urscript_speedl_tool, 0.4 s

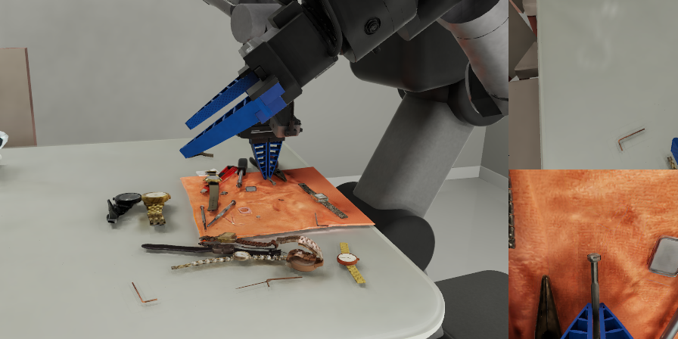R 22 307 910, 0 100 0, -94 0 -35, 4. L -55 115 463, -80 59 -7, -9 0 100, 101. Camera 324, 0 31 95, 100 0 0

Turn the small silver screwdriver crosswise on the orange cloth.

speedl(in_tool([-0.003, 0.004, 0.001, -0.02, -0.01, 0.01]), a=5) # right
rq_move(209) # right
speedl(in_tool([0.000, 0.000, 0.000, 0.00, 0.00, 0.00]), a=5) # left
rq_move(0) # left
